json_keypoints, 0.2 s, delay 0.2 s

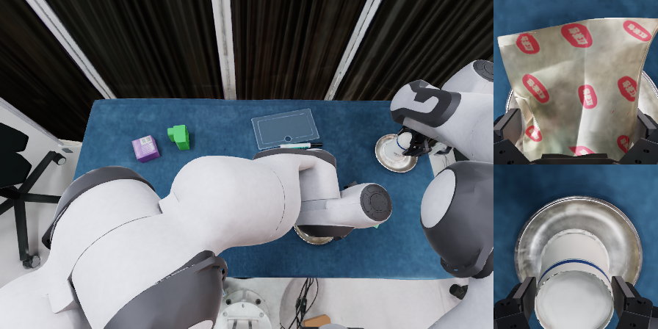R 576 -505 80, 0 0 -100, -100 -2 0, 60. L 351 -235 31, 11 7 -99, -86 -50 -13, 85. Camera 185 -20 861, 37 0 -93, 2 -100 0
{"right": {"points": [576.1, -504.5, 200.0, 616.1, -503.9, 80.0, 536.5, -505.7, 79.9]}, "left": {"points": [337.8, -243.5, 149.5, 306.2, -261.0, 23.7, 396.3, -209.0, 37.6]}}

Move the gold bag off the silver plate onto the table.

{"right": {"points": [575.6, -504.5, 185.4, 615.7, -503.9, 65.4, 535.9, -505.7, 65.3]}, "left": {"points": [337.9, -243.9, 150.2, 311.0, -258.5, 25.0, 391.7, -212.0, 37.5]}}
